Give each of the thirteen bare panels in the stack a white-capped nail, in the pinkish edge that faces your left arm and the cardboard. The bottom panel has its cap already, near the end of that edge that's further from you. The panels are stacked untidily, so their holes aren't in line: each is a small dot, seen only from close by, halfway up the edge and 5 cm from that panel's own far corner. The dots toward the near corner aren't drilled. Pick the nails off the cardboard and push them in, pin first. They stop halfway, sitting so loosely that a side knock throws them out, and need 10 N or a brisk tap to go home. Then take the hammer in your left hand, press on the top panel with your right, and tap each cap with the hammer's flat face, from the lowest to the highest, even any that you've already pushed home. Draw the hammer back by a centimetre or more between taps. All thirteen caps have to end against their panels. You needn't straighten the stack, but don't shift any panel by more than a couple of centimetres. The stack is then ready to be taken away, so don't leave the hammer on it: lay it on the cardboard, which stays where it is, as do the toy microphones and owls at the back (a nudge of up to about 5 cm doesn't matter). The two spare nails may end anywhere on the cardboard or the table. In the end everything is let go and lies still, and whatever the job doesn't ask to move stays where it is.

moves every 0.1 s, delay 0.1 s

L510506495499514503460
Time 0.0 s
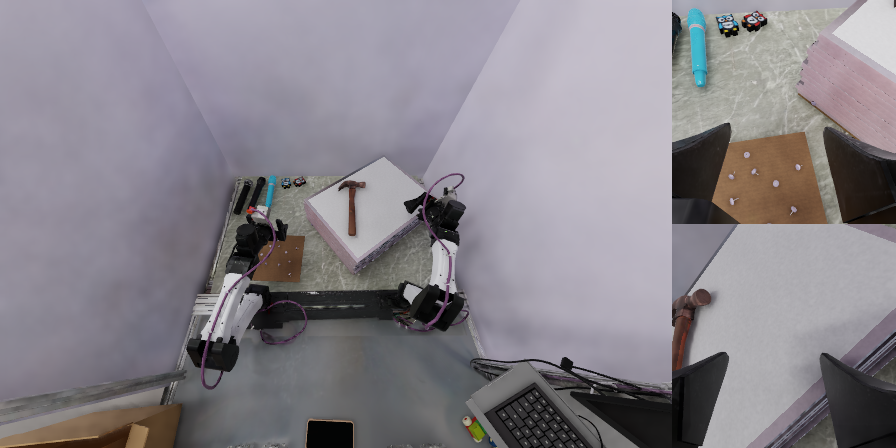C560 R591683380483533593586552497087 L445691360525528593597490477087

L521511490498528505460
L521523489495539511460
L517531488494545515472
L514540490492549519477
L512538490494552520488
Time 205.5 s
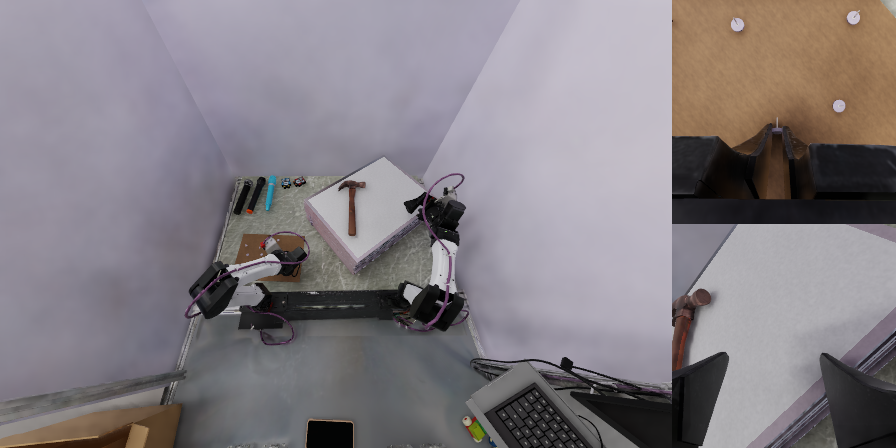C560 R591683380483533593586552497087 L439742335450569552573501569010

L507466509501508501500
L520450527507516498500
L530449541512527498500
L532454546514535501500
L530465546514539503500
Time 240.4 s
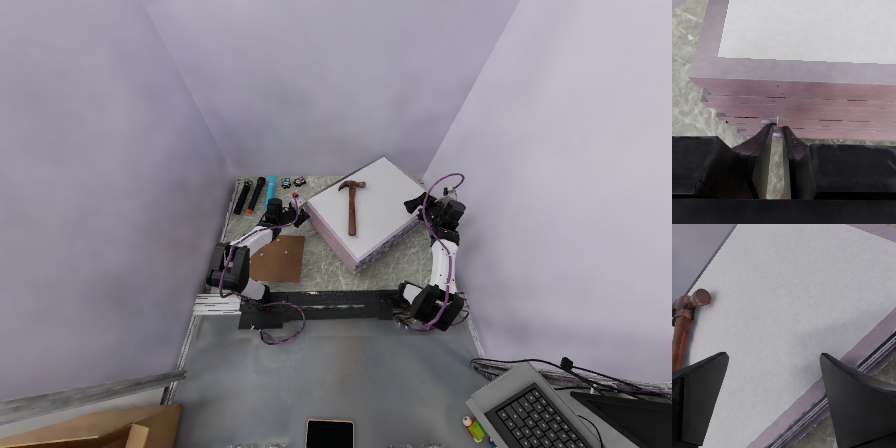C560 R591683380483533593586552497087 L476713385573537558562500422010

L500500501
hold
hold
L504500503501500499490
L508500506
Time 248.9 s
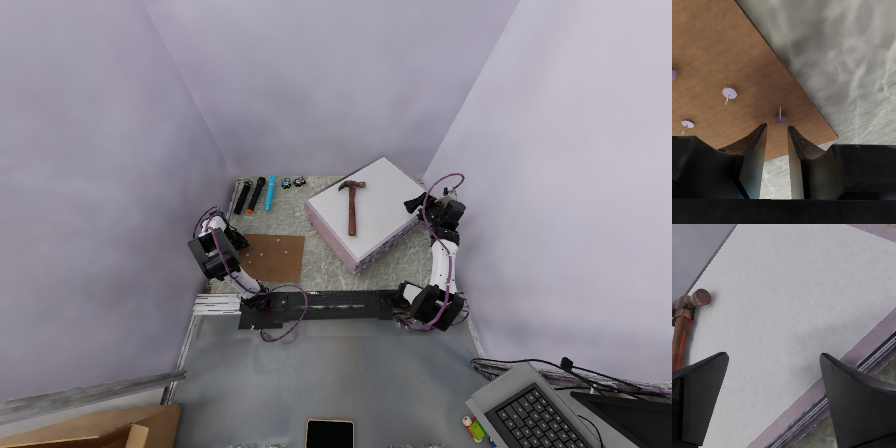C560 R591683380483533593586552497087 L395741355500600496421502561020

L499509500
L500507499
L500506498
L500505498
L501505498
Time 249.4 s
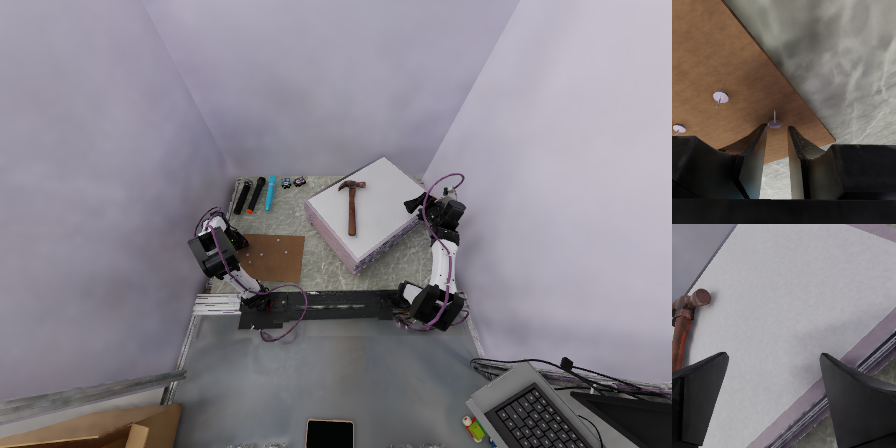C560 R591683380483533593586552497087 L395742356499600496421501561020

L501505497
L501505498
L500503499
hold
hold
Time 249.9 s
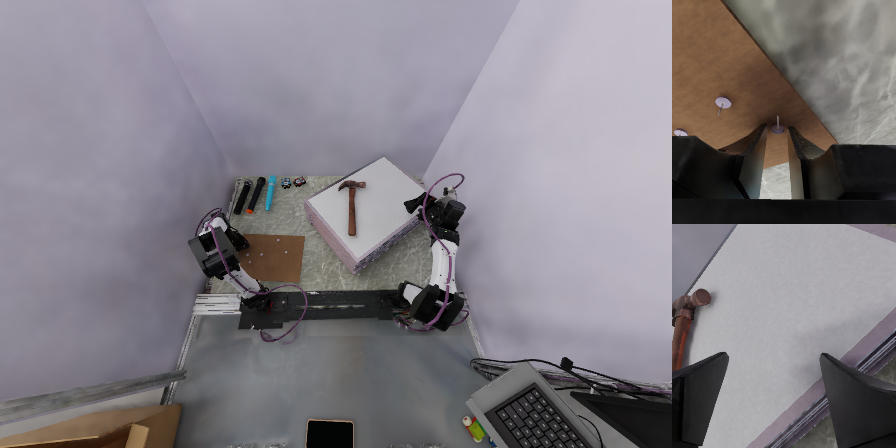C560 R591683380483533593586552497087 L395743356499600496421501561020

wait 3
L500494498
L500487498
L500487498
L500487498
L498487500
L497487502
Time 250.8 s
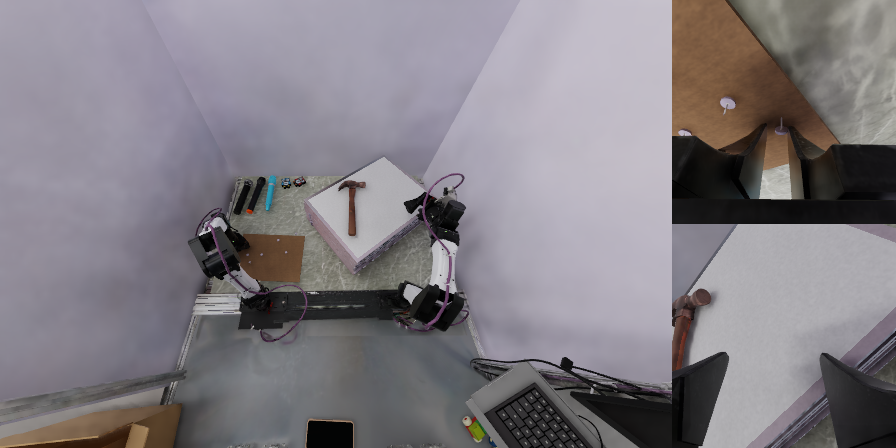C560 R591683380483533593586552497087 L396744355500600495421503561020

L497492503
L497497503
L497500503
L497502503
L497502503
L498502502
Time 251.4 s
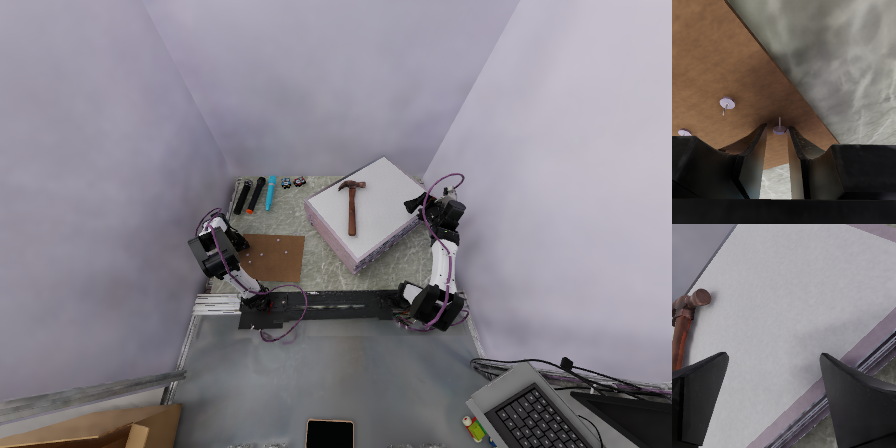C560 R591683380483533593586552497087 L395743355499600496421502561020

hold
hold
hold
hold
hold
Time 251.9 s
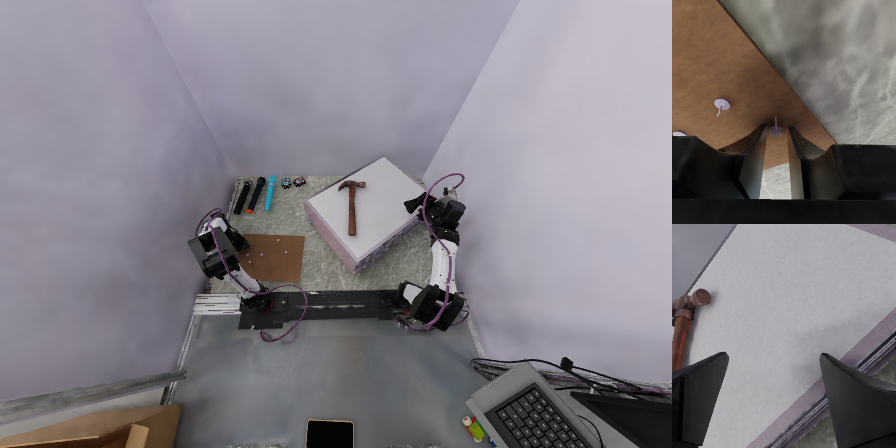C560 R591683380483533593586552497087 L395744355499600496421501561020

hold
hold
L500499499500500500494
L500499499500500500494
L500499499500500500490
L500499500500500500492
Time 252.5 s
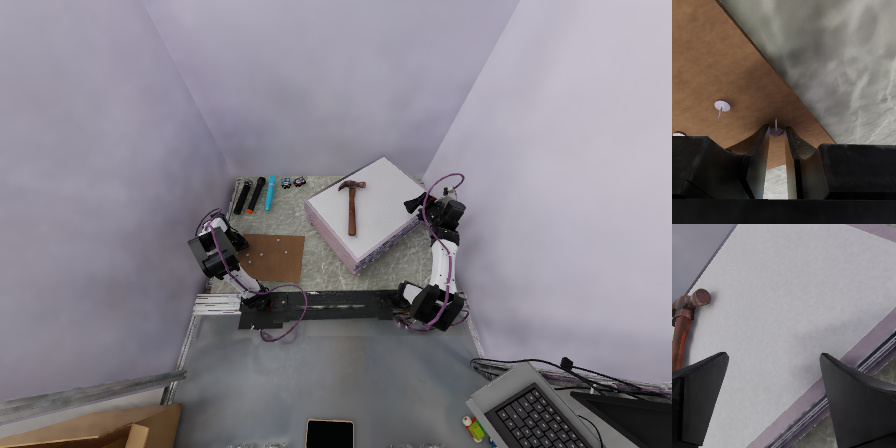C560 R591683380483533593586552497087 L395744355499600496421501561013

L500499500500500500493
L500499500500500500494
L500499500500500500495
L500499500500500500495
L500499500500500500504
hold
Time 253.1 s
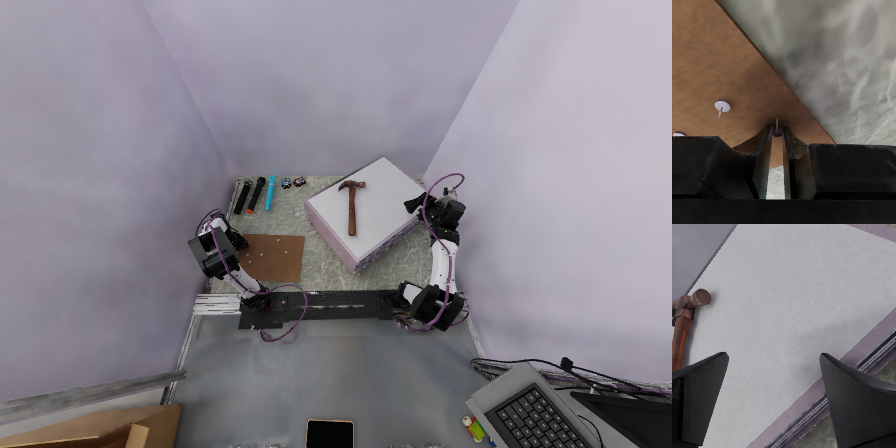C560 R591683380483533593586552497087 L395744355499600496421501561010

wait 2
L501494499500502500500
L502488497499504500500
L503482497500522500500
L502476499500539500500
L498478503502559501500
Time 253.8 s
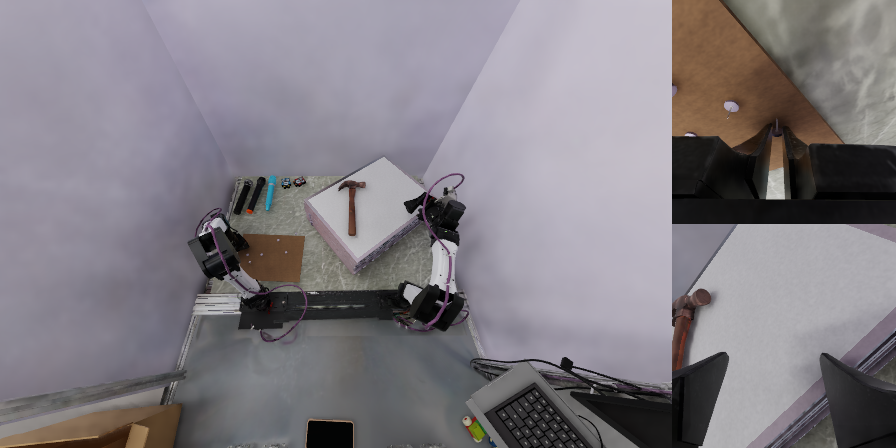C560 R591683380483533593586552497087 L396742354500600495430503571010

L495484505502572501500
L496492503500580501500
L496499502498584501500
L496505507499575502500
L495506513501566503500
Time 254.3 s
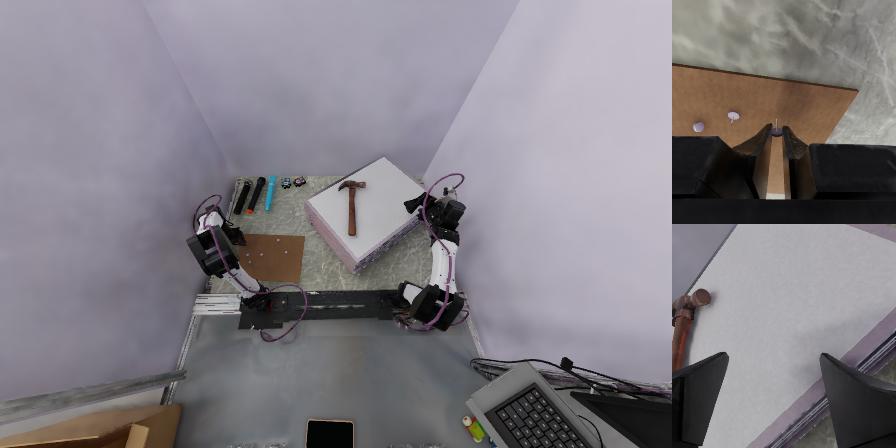C560 R591683380483533593586552497087 L394738355497600500507501600010

L497511513502545502500
L497515513502528501500
L498515510502515500500
L500515507501508499500
L502512506501505499500
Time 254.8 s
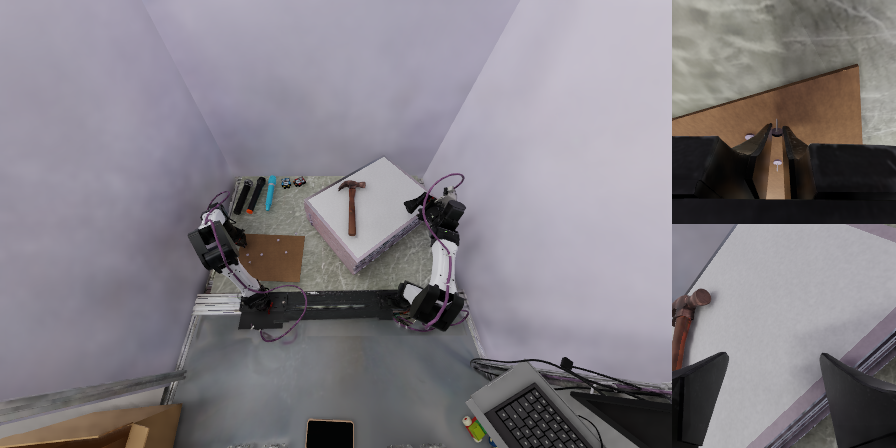C560 R591683380483533593586552497087 L394741355497600500542502591010

L503511506501503499500
L503511505
L503510505
L503509505500501499519
L503508505500501499519
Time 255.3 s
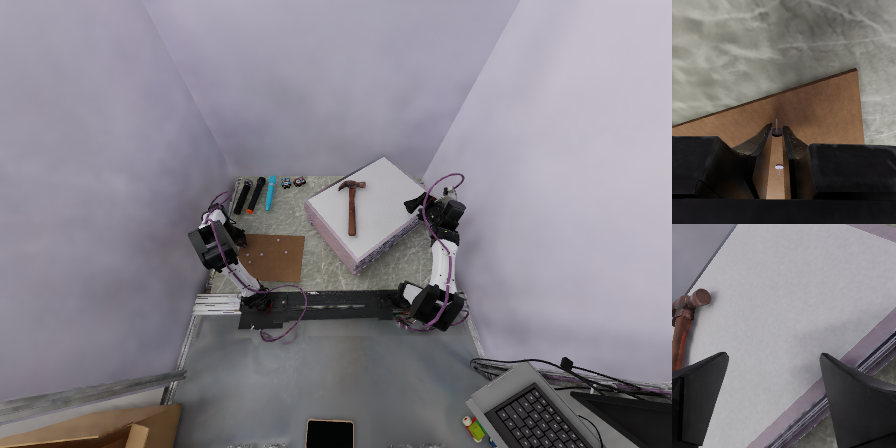C560 R591683380483533593586552497087 L394742356496600500544502590012

L504508505500501499516
L503507505
L502503504
L501501502
hold
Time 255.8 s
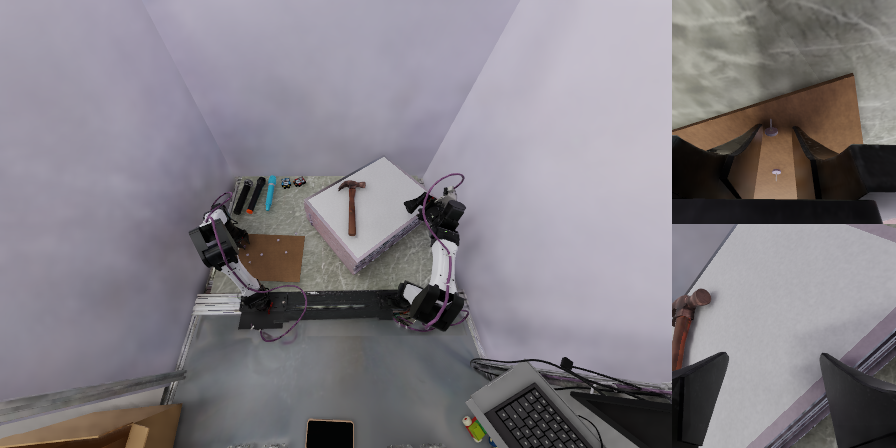C560 R591683380483533593586552497087 L394744357497600500545502589028

L501494500
L501488498
L491476509505498507500
L479465521511496515500
L478454523520494531500
L477445523528492547500
L491446512533492555494
L501453502533492556494
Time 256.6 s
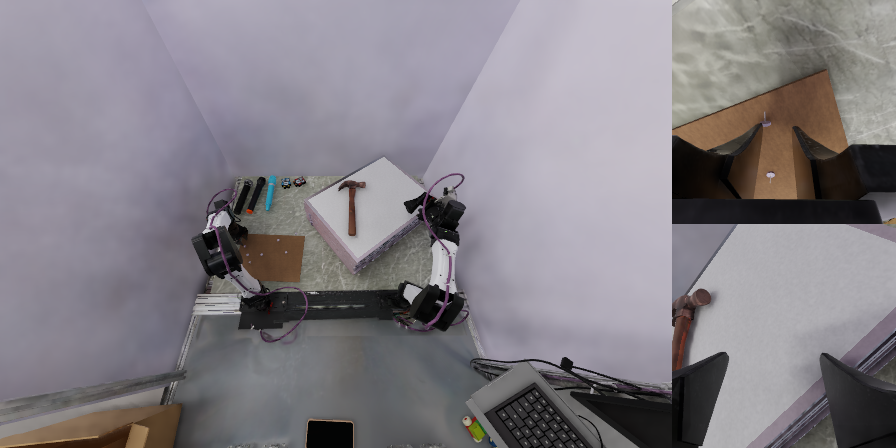C560 R591683380483533593586552497087 L395734359468593517546500589027

L502477503527495543494
L500495505521497531500
L489508507513495519500
L482514504507493512500
L480508504505493508500
